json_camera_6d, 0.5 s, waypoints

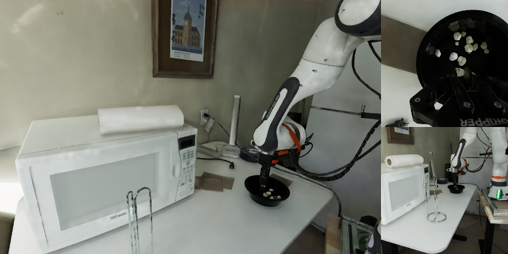R 323 266 820, -2 96 27, -49 23 -84, 23. Camera 520, 4 -96 -29
{"arm": {"position": [0.323, 0.266, 0.820], "rotation": [0.869, 0.153, -0.471, -0.495, 0.227, -0.839], "gripper": 0.023}}

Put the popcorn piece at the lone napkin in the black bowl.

{"arm": {"position": [0.322, 0.265, 0.823], "rotation": [0.862, 0.180, -0.475, -0.506, 0.231, -0.831], "gripper": 0.024}}
